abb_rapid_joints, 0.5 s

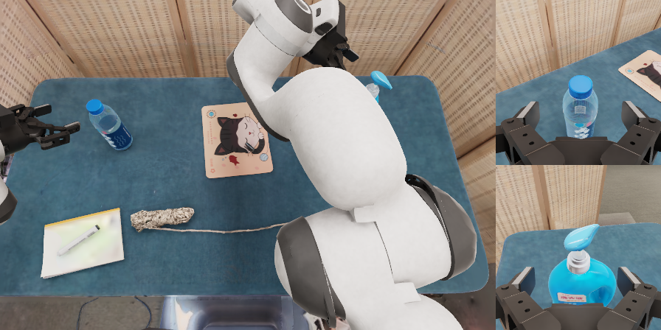R joints 24 47 -10 -61 -45 86 69, 712 -226 291, -4 -82 -57, -100 5 1, 85. L joints 44 3 -14 -135 -84 137 79, 552 453 250, 74 -36 -57, -44 -90 0, 85. Camera 206 -7 868, 39 2 -92, 8 -100 1
T_ROB_R: MoveAbsJ [24.4,47.2,-9.6,-61.1,-44.6,85.9,69.4], vmax, fine, tool0;
T_ROB_R: g_MoveTo 84.9;
T_ROB_L: MoveAbsJ [44.4,2.7,-13.5,-134.6,-84.4,136.9,79.2], vmax, fine, tool0;
T_ROB_L: g_MoveTo 84.8;

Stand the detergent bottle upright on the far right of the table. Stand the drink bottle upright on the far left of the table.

T_ROB_R: MoveAbsJ [24.4,47.3,-9.5,-61.1,-44.6,85.9,69.5], vmax, fine, tool0;
T_ROB_R: g_MoveTo 85.0;
T_ROB_L: MoveAbsJ [44.4,2.5,-13.7,-134.7,-84.4,137.0,79.1], vmax, fine, tool0;
T_ROB_L: g_MoveTo 85.0;
